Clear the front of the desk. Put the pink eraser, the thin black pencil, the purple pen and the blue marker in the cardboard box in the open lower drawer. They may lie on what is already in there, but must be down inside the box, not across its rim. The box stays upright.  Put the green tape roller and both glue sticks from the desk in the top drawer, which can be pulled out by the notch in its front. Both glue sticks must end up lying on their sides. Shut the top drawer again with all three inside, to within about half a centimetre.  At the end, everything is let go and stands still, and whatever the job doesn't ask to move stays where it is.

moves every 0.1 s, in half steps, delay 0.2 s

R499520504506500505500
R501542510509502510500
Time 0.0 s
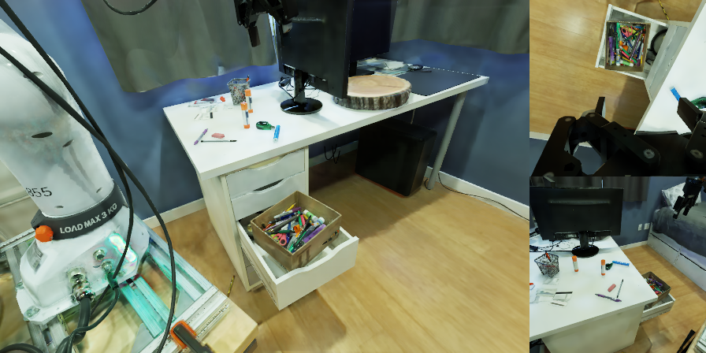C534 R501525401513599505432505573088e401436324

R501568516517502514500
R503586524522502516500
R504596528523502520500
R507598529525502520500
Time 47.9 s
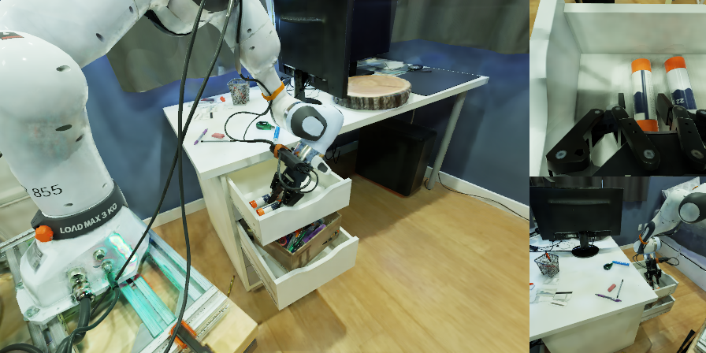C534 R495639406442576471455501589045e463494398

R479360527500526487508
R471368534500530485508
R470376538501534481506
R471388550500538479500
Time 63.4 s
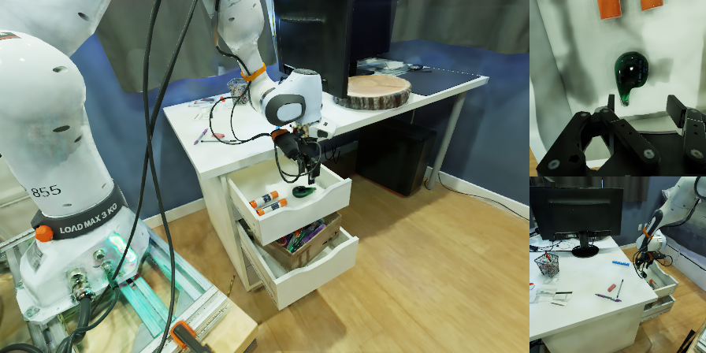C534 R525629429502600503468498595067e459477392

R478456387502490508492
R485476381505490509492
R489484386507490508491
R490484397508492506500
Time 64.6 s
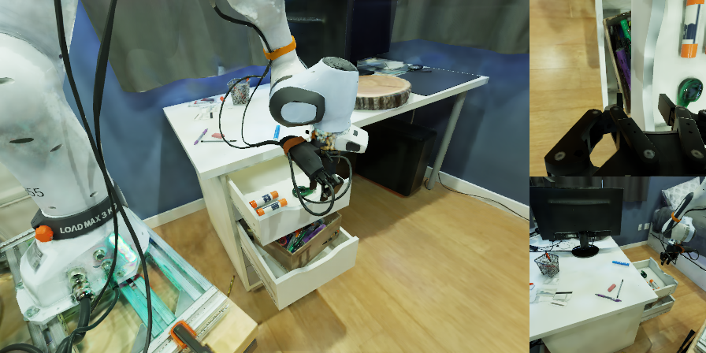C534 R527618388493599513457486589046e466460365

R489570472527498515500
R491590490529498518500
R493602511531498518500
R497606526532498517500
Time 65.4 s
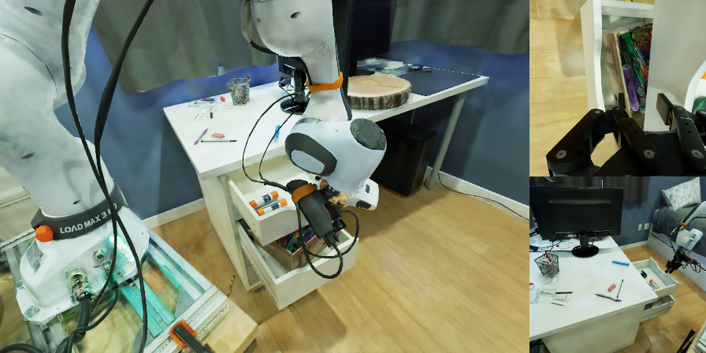C534 R523635380482592536458460582044e482473347

R461512600521500513500
R453506608521498513500
R448506612522498512500
R448506612523500514500
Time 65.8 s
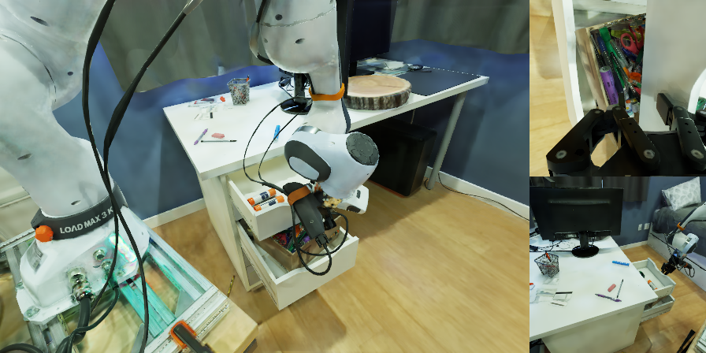C534 R519639391478588543460452578044e486479346

R450508609523500514500
R451508607521500514500
R452508604521500513500
R450508605522500512500
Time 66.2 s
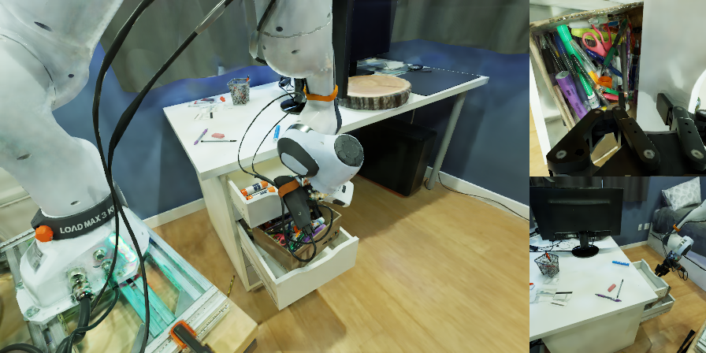C534 R512640405475583550462444573044e487482347

R451508607522500512500
R451508607522500512500
R450508605518500511500
R452508602516500510500
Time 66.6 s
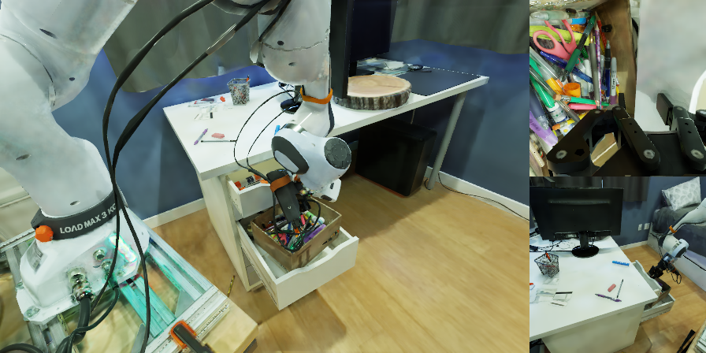C534 R506640418471577557465436568044e489486348

R464506580512500507500
R468506573508500506500
R472508565
R474508560
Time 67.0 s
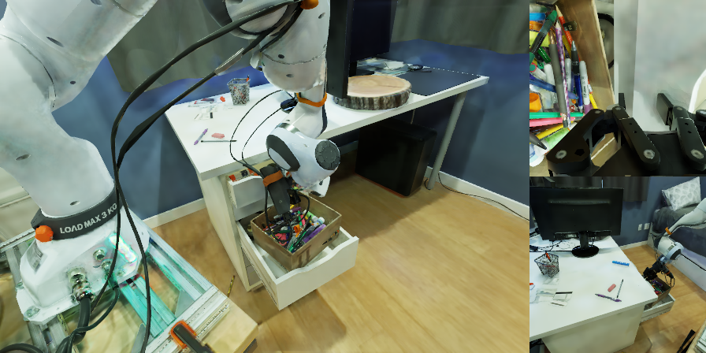C534 R500640429468572562467430564044e490491349

R476508558
R480508546
R483508541
R484508538
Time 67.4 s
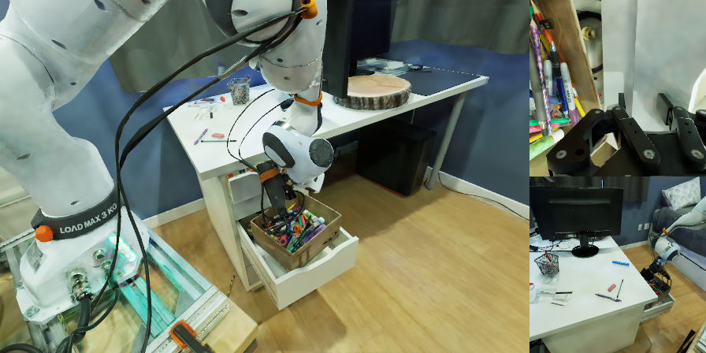C534 R497640435468571563467429563044e490492351

R484508536
R484508536
R484508538
R483508539
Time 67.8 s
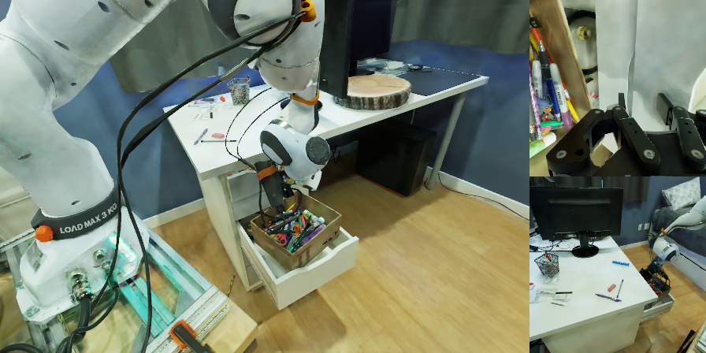C534 R495640438468571563467429563044e490493352

R485508534
R488508529
R490508524
R492508521
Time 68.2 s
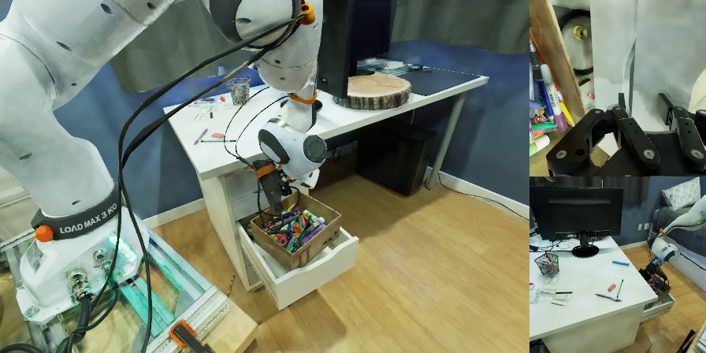C534 R494640440468571563467429562044e490494353

R493508519
R494506514
R496504507
R497502503
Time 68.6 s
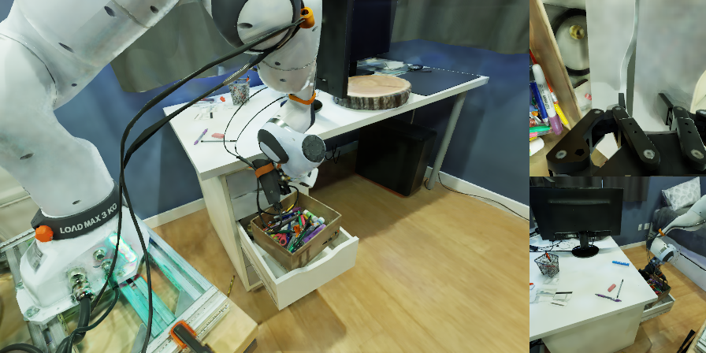C534 R494641443467570563467429562044e490495354

R497500503
R496498501
R494498502
R494498502
